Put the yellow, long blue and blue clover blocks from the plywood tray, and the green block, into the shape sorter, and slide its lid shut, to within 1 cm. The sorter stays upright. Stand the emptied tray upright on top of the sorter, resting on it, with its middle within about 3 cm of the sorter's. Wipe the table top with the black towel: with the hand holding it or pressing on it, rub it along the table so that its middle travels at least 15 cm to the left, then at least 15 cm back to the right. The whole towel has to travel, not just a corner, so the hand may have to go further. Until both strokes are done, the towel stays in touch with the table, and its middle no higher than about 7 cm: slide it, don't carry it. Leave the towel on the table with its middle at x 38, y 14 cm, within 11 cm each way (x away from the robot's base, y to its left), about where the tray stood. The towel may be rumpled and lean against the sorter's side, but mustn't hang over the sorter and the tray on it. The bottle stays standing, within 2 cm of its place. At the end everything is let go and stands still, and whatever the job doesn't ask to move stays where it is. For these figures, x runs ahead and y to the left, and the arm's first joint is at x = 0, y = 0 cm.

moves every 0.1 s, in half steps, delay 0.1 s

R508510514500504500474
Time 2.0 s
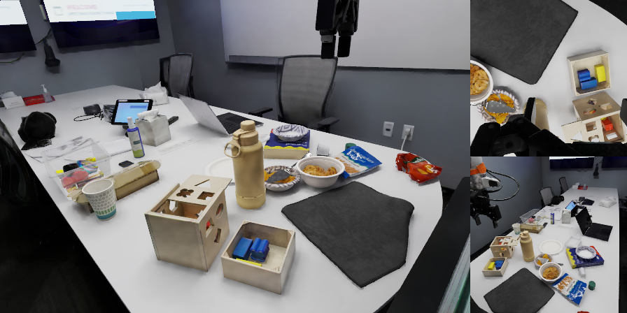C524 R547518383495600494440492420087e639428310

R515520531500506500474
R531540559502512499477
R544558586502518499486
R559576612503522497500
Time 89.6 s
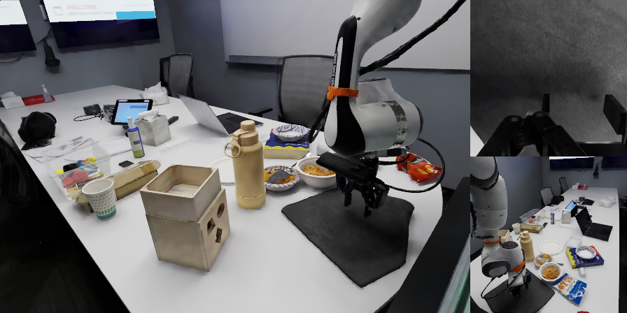C524 R574619403501600500449500586059e583451386

R495508504
R498506501
hold
hold
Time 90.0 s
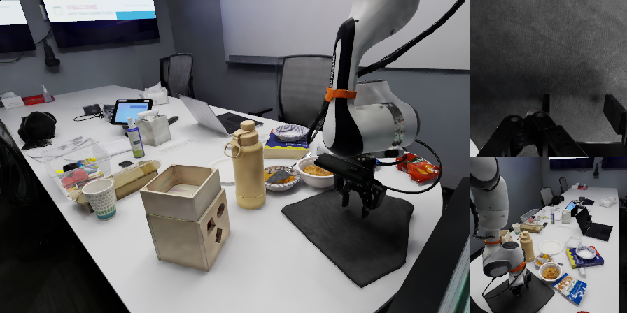C524 R573620403500600500449500586059e583452387

hold
hold
hold
hold
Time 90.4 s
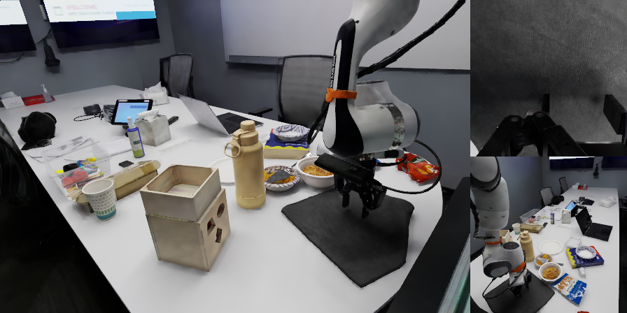C524 R573620403500600500449500586059e583453387

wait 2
R499508498
R499524498
R500534500
R500542500
R500540504
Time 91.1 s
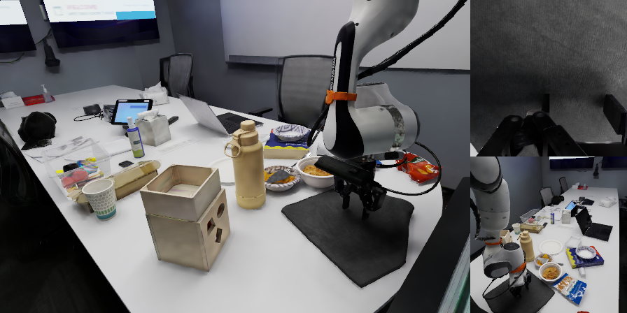C524 R573622403500600499449501586059e583454388

R500536504
R499536503
R499538503
R499538503
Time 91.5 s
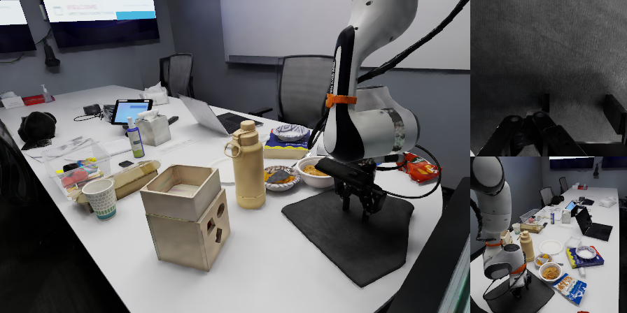C524 R574623403500600500449500586059e583455389

R499540503
R485540489
R472542475
R456542456
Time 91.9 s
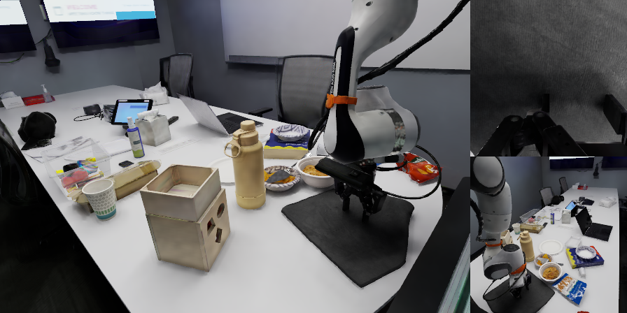C524 R573623403500600500449500586059e582456390

R439544437
R423544419
R411544400494498500500
R407546389491500499500
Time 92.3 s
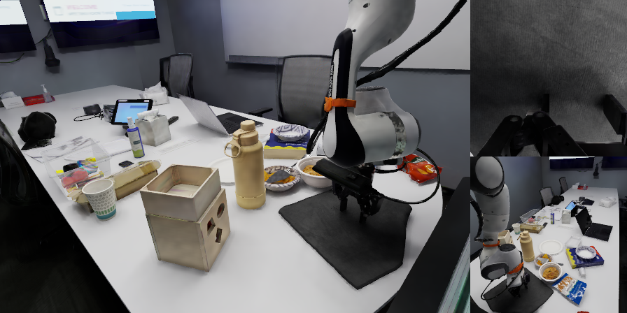C524 R568622400499600504449497586059e579456388

R414548386491500499500
R420550386492502497500
R427548385492502497500
R428548385490502498500
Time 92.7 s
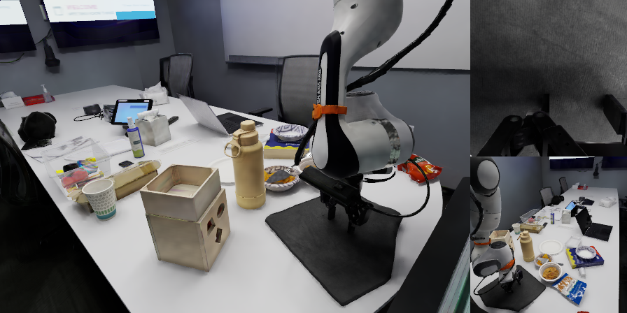C524 R558622391499600504448496586059e572457384

R428550385490502498500
R421558372490504496500e406558457
R425560377490502496500
R426562373490502496500e404562451
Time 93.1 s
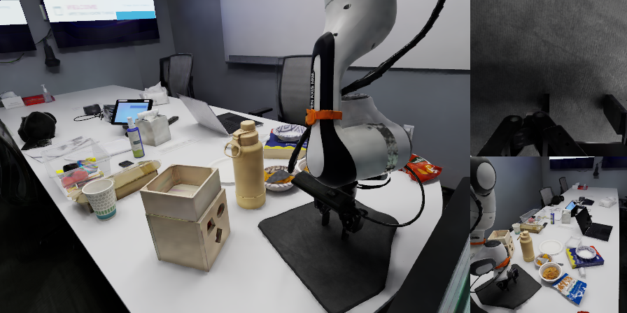C524 R554622387498600504448495586059e567457380

R432568379490502496500e406568457
R430564373490500496500
R436560377489502494500
R439558380489502494500
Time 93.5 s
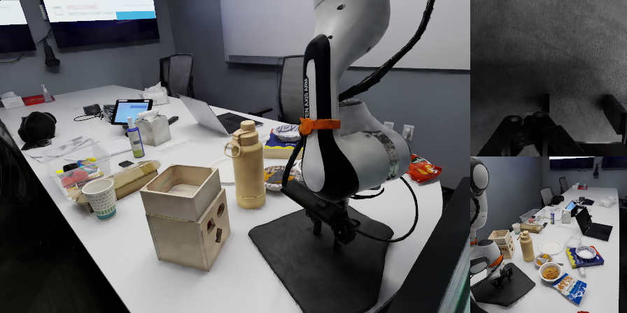C524 R546622379497600505448494585059e561458374

R436556377489504494500
R435554373487502495500
R433554370486502493500
R435556369484502494500
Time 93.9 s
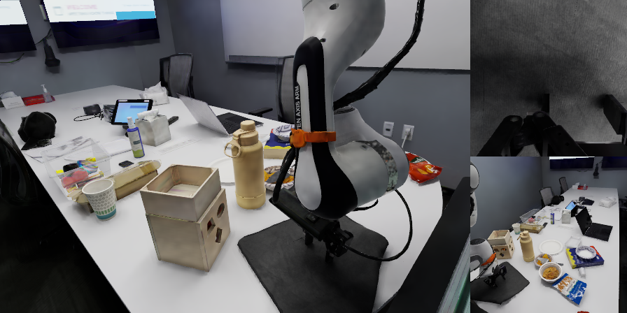C524 R538622370497600506448493585059e555458365

R435554369484504494500e434542415
R437550370486504493500
R438550372486504493500
R438546372486502493500
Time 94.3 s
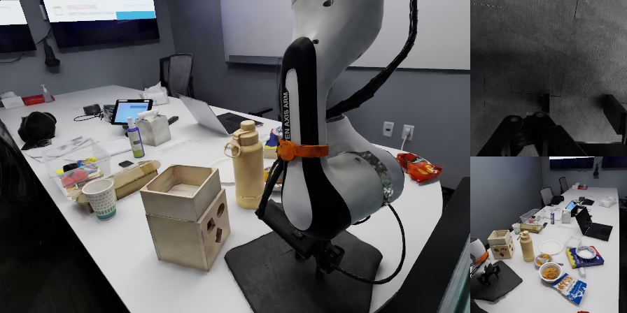C524 R531622360497600506448493585059e550457355

R433554363486504493500e446538375
R434558367488504492500e443544379
R444554376489502494500
R450556380489502494500
